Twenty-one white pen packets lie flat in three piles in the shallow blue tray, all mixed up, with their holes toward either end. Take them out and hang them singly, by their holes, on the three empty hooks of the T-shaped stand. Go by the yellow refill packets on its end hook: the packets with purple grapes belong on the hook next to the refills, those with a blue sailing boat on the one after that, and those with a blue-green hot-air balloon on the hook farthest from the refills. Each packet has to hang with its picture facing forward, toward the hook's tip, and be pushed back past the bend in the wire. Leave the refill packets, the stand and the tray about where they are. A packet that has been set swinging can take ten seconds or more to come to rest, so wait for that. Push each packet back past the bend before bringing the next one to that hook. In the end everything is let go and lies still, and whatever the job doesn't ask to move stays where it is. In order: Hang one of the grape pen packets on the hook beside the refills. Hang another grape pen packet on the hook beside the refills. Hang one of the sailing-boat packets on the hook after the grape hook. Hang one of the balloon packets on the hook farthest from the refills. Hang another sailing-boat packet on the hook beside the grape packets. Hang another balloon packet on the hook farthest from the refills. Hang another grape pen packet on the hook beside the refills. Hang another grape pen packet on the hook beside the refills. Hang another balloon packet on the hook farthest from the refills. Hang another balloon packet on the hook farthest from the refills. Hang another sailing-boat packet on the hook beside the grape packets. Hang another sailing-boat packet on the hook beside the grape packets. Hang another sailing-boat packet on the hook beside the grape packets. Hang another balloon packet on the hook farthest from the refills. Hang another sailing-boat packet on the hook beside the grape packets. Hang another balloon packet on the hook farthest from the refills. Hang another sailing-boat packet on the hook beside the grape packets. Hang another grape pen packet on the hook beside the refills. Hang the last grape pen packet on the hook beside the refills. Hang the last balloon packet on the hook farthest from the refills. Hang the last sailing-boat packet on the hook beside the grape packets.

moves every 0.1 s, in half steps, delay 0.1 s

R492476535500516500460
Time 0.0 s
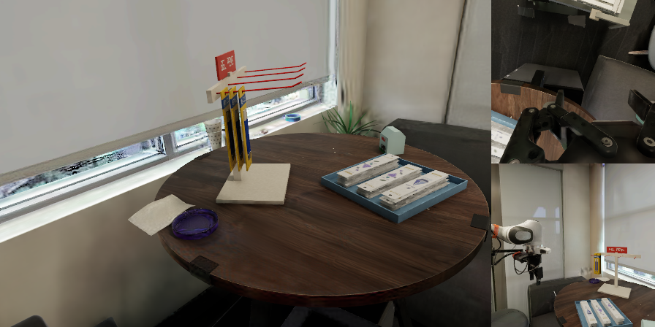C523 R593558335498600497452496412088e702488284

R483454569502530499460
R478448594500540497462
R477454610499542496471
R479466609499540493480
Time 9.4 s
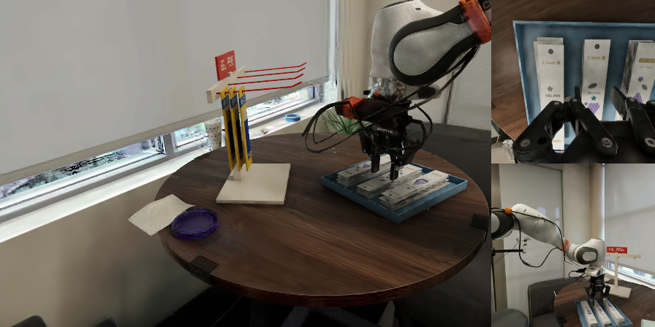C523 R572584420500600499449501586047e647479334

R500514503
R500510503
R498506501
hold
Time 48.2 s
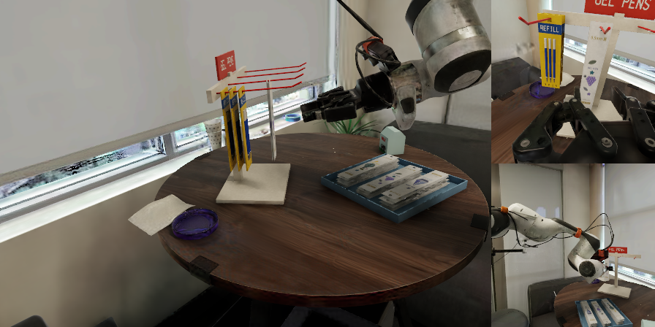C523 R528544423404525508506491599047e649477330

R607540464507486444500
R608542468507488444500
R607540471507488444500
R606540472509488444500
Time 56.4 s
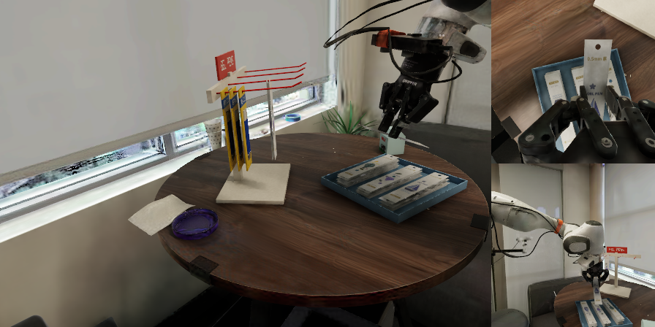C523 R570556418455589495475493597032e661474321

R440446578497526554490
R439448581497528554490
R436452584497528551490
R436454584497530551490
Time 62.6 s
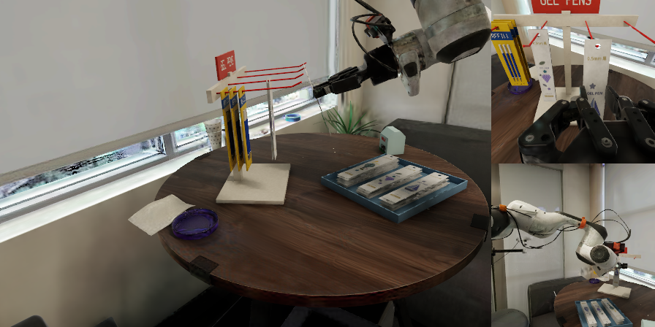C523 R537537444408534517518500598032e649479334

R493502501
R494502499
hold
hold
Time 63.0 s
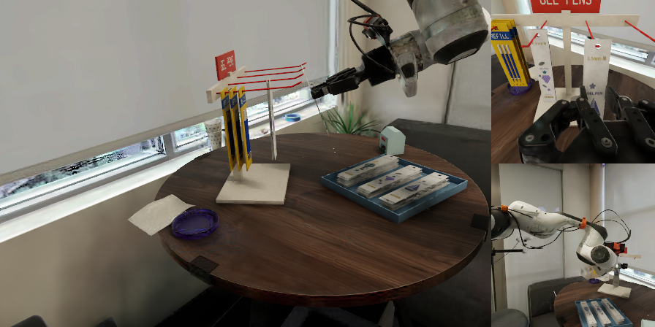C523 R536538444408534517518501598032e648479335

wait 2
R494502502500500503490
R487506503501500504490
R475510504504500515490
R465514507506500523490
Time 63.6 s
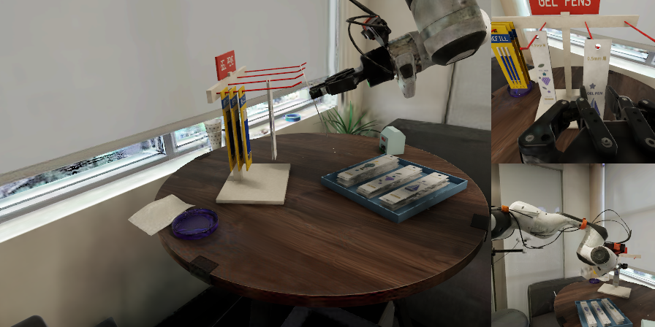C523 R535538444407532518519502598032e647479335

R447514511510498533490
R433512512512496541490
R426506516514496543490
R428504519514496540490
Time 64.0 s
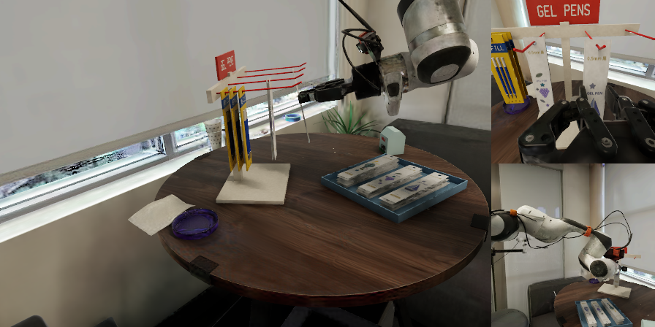C523 R527540445403517520521503598032e643482339

R446498519514496530490
R455498518511496520490
R464498516509496511490
R469496512508496507490
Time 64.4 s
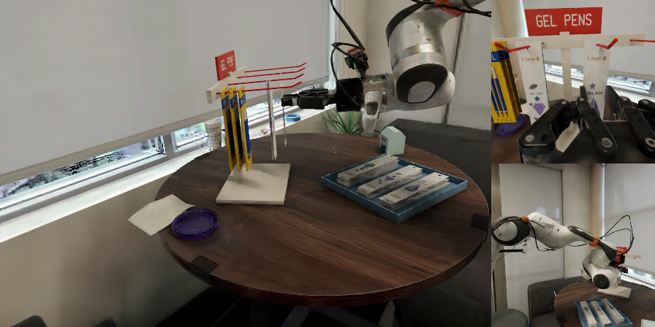C523 R518541447402502520520503598032e637486344

R478496507507496505490
R482496506505498503490
R485496507505498503490
R483496508507498502490
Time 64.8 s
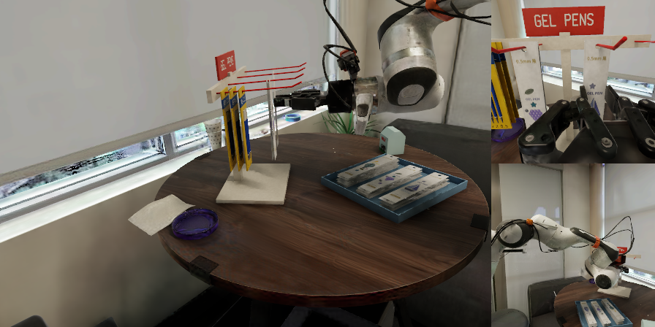C523 R513541448402501519519503598032e635488346

R483498508506498501490
R482498509
R483498508
R489500506
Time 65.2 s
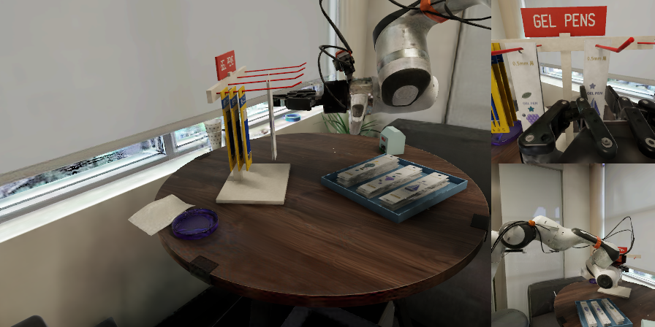C523 R511540449402500518518503598032e634489348

R494500505
R498500504
hold
hold
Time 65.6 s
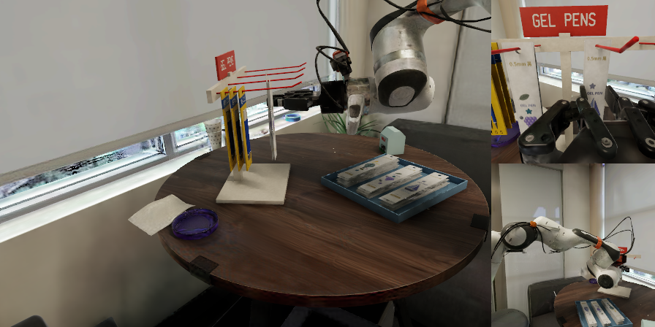C523 R510541449402500518518502598032e633490348

hold
R501500502503500500515
R503500500503500500515
R532500495503500500515
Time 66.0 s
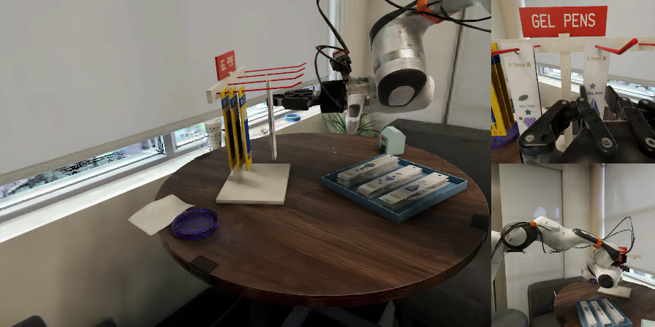C523 R510540449402500518518502598035e633490348

R560500488503500500509
R582504484507492487500
R594504474513482474500
R597504464517472464500
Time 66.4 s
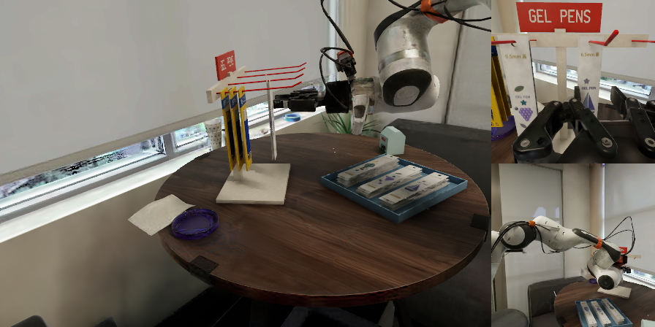C523 R514542451402503519519498598047e634489348

R595504458515468460500
R591510454513466459500
R588518453512466457500
R586526455512466457500
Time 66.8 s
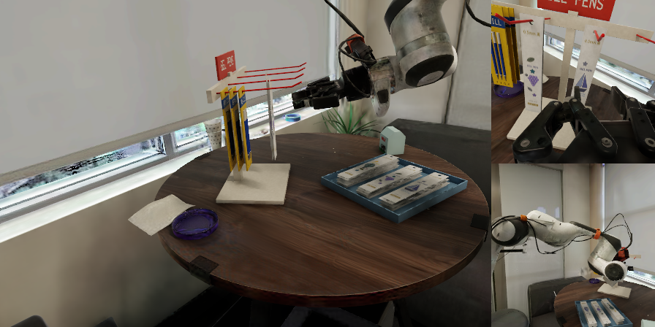C523 R526543450403523508504483599047e639486346

R588530456511466456500
R587532459511468456500
R585530463511468456500
R582530465511468456500
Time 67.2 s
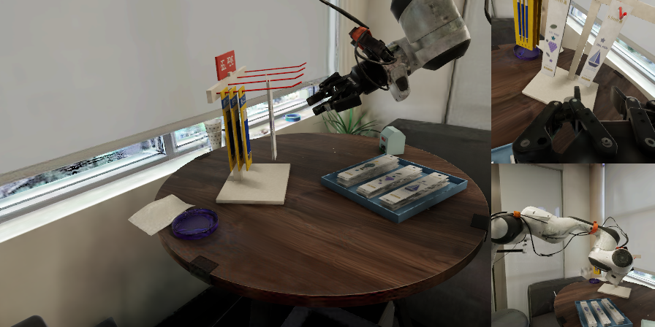C523 R536548447410544497485474595047e642484344

R582530468511468453500
R583534470511468453500
R582534471511470453500
R582536471511470453500
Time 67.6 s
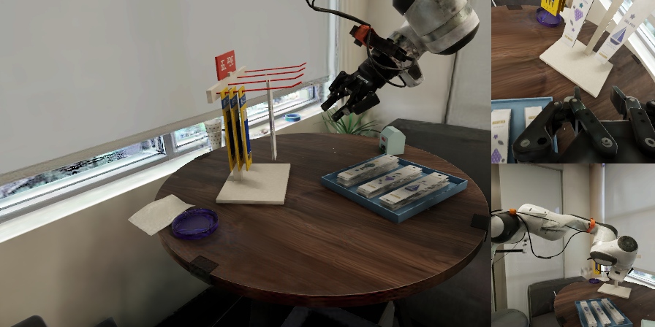C523 R546552445423564491464470588047e644483344

R582538471512472450500
R579542471512472450500
R579542471512472450500
R577544472512472450500
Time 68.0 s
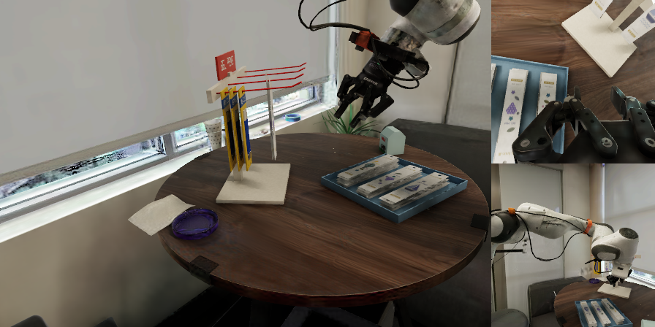C523 R556558444442580489445471579047e644483344

R579546474512472450500
R577550475513474449500
R575554476513474449500
R571560477513474449500
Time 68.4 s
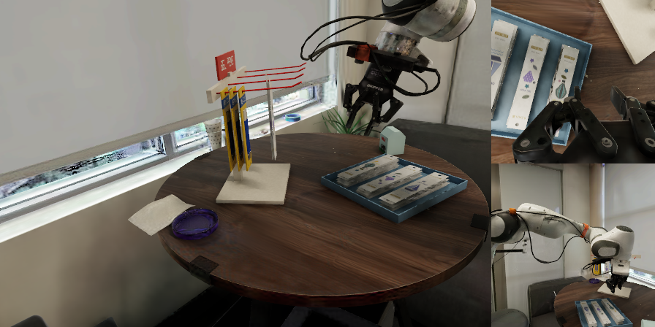C523 R563565443463592491429478567047e643483343

R567566478512476450500
R555556479507484461500
R548552483509484460500
R543546486512484460500
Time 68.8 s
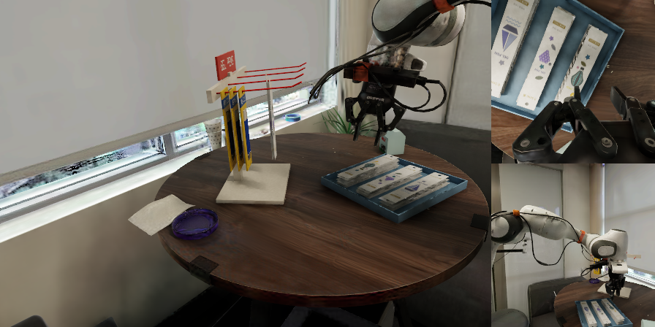C523 R568572442483598496417488555047e640484342

R540536489510488467500
R533524490508448478500
R532516492504406486500
R535510495503376490500
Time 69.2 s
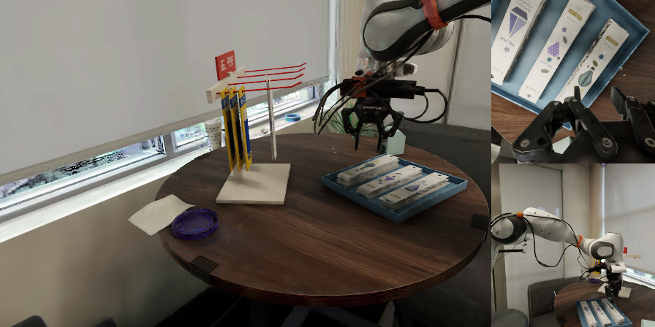C523 R569576441496600500408496539047e638485342

R533508497501400492500
R532508495502390493500
R529506495502374493500
R529506495502360493500
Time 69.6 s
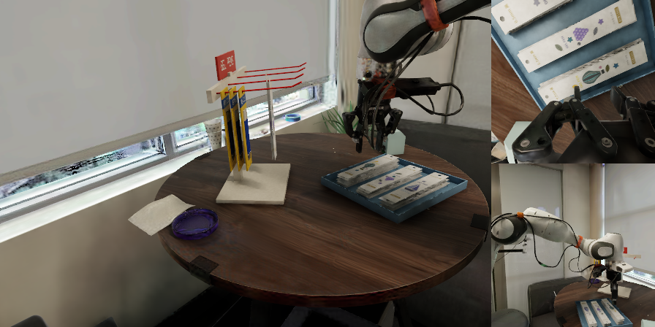C523 R570577441497600500402497483047e638485343

R529504495502392493500
R529502498502386493500
R528502496502372493500
R528502496502358493500
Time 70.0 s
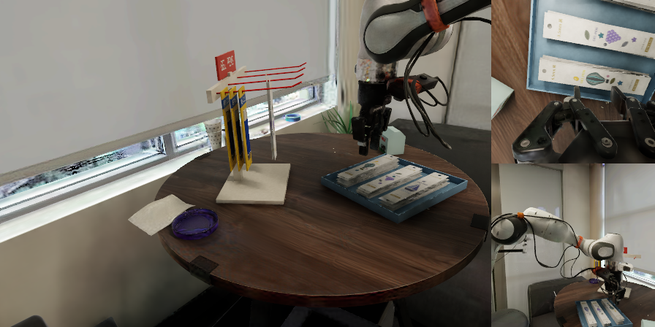C523 R570577440497600500430498429047e639485343

R529500498502392493500
R529500498503386495500
R529498498503372495500
R527498499503358495500
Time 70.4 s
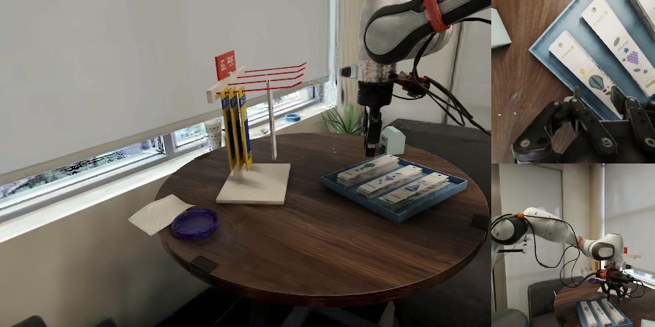C523 R570577440497600500485500401047e639485344

R529498498503390495500
R529506498502426493500
R529512498502456493500
R526518497501470494500
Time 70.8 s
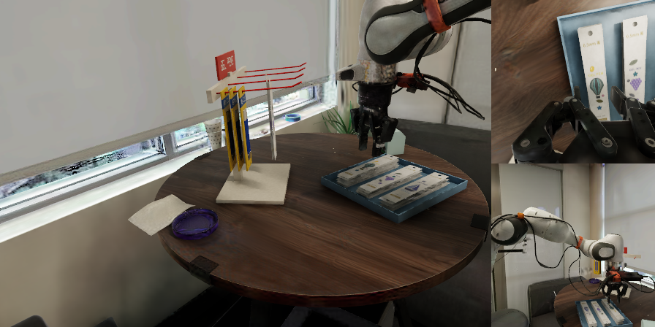C523 R570578440497600500536501407047e640485345

R526524497501478494500
R526528497501482494500
R528532496501482494500
R528530496501484494500
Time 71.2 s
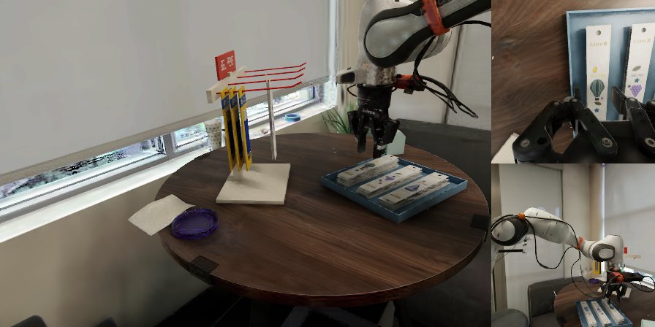C523 R570579440497600500547501412047e640485345

R529522498501488494500
R529516498502494496500
R529512498502496496500
R528510496
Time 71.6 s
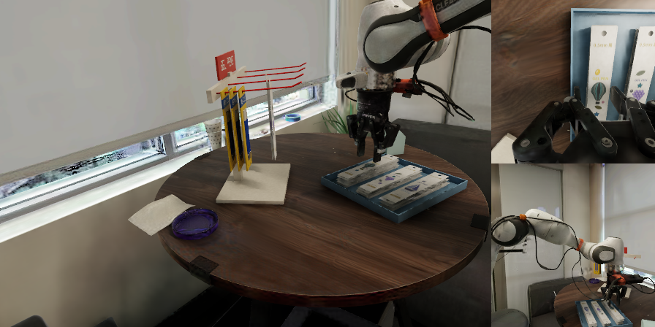C523 R570582441497600500551501414047e639486346

R528508493501498494500
R528508493
R525506493
R518502494
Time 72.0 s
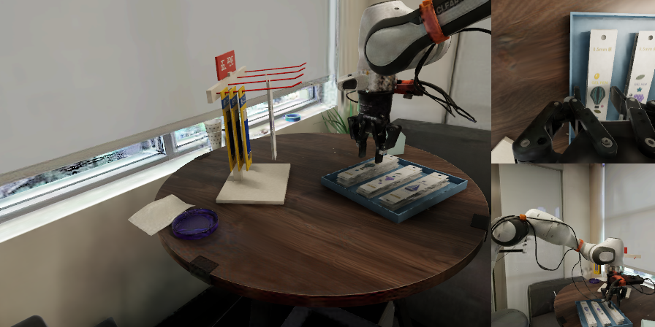C523 R572583441499600500552501414047e640486346

R511496494
R505494493
R502494496
hold
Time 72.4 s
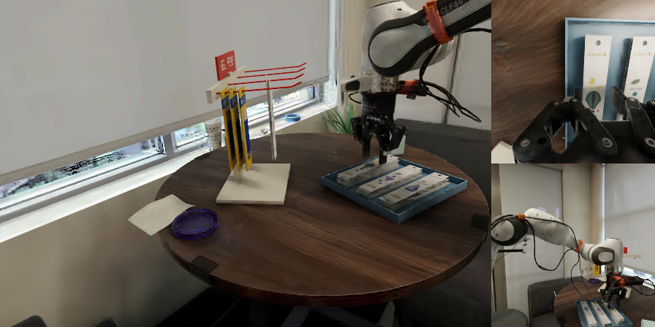C523 R573583440500600500552500415047e641485345

hold
hold
R500502503
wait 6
R501504504
R505506506501502502500
R504510505
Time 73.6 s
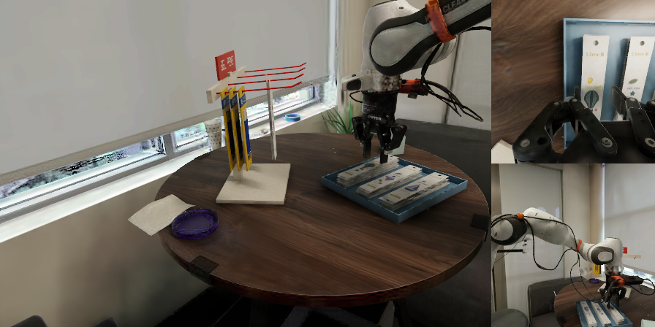C523 R574582440500600501552501414047e641485345

R502516503
R503518500
R500516500
R500512500
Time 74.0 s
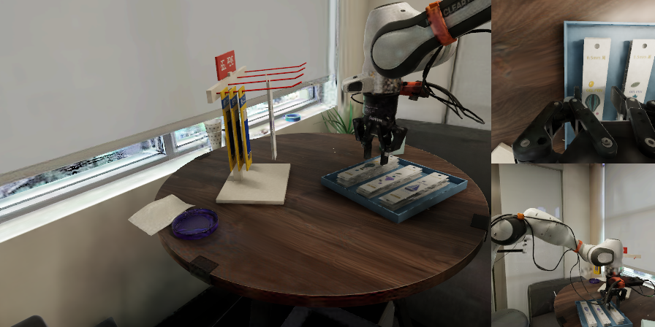C523 R574584440499600501551502414047e641485345

R498508501
R498504501
R498504501
R498504501
R498504501
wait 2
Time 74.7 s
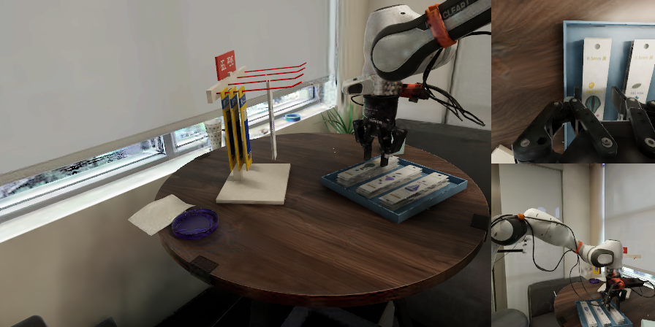C523 R574585440499600501551501414047e641485345

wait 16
R499496498
R500498500
hold
hold
hold
R499500498499500498460
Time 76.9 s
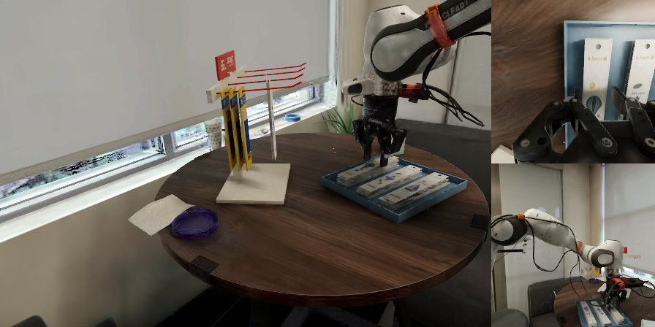C523 R574585440499600501551502414047e641485345

R499500498499500498460
R502500499499500498460
R502500499499500498465
R502500499499500498468
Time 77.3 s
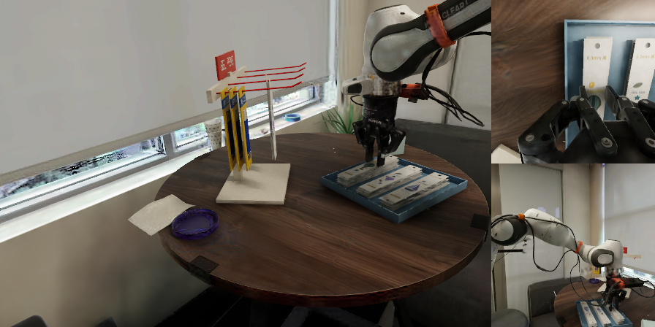C523 R574585440499600501551502414032e641485345

R502500499499500498468
R502470499499500498468
R502442499
R502422499500516500490
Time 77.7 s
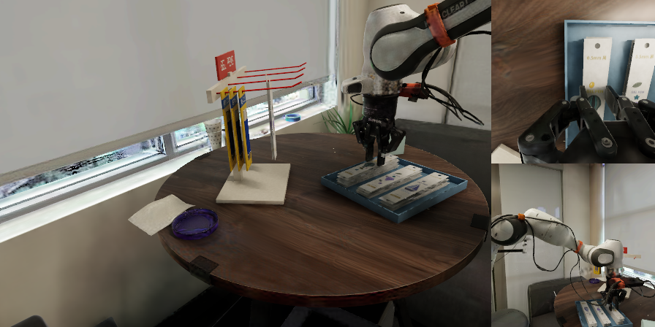C523 R574584441499600501551501414032e641485345

R503414498500532500490
R505436493500578500490
R505462491497616500490
R504486489497636500490
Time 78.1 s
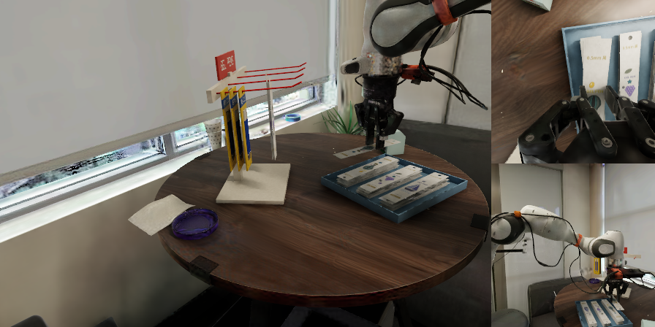C523 R574573442499600502531502405032e642484344

R504496489497608500490
R505500491497616500490
R504500492496630501490
R505500493496642501490
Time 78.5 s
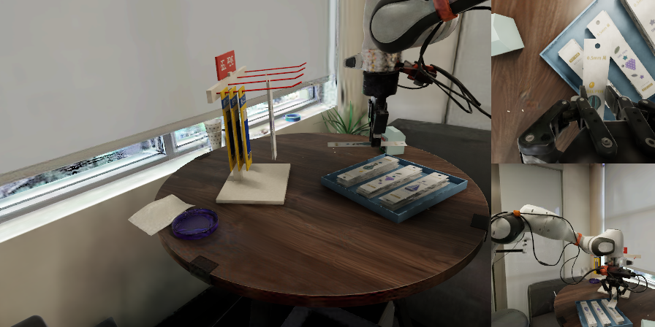C523 R574572441499600501472501404032e641484343

R505500493497610500490
R504500492497614500490
R504500492497628500490
R504502492497642500490
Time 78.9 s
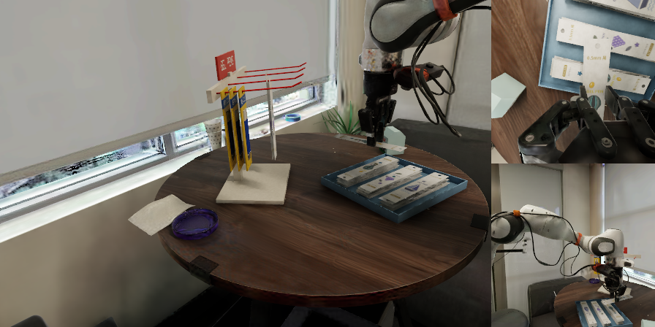C523 R574572441499600501421500439032e641484342

R504502492497610500490
R504502492497616500490
R505504491496628501490
R505504491496642501490
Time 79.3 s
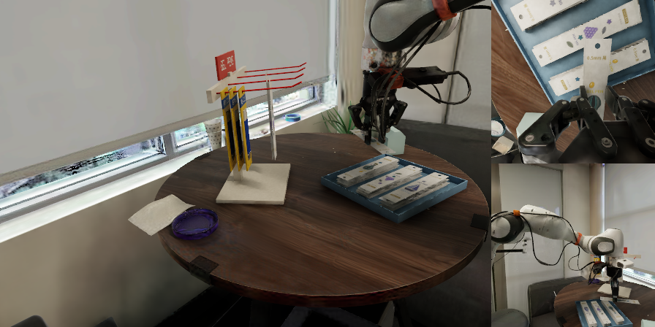C523 R574571442499600501400499496032e640484342

R505506491497610500490
R505506491497614500490
R505508491496628501490
R501486494490608513490
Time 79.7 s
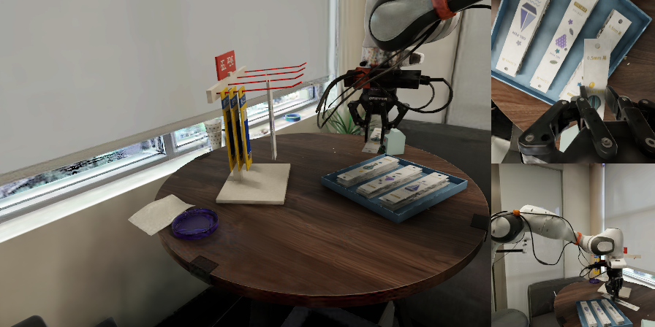C523 R574571442498600501417498556032e640484341

R497464500485578527490
R492444509485552540490
R489430519486540544490
R485428527487536548490
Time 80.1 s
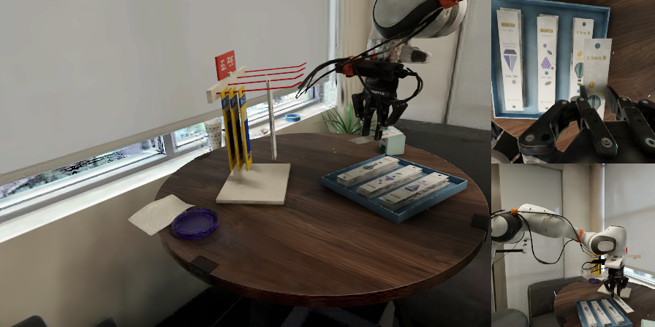C523 R571567443485599497446494584032e641483341

R481432531487534548490
R475438535489532547490
R470442539489530547490
R467446542490530546490
